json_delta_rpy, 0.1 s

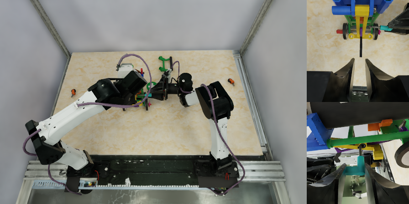R 349 5 143, 6 100 0, -14 0 -99, 32. L 260 90 255, 69 3 -72, 3 -100 0, 20. Camera -158 -46 946, 49 4 -87, 1 -100 -4

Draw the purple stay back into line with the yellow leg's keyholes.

{"right": {"position": {"x": 0.3, "y": 0.2, "z": -0.9}, "rotation": {"roll": 0.0, "pitch": 0.2, "yaw": 0.1}, "grip": 0.22}}
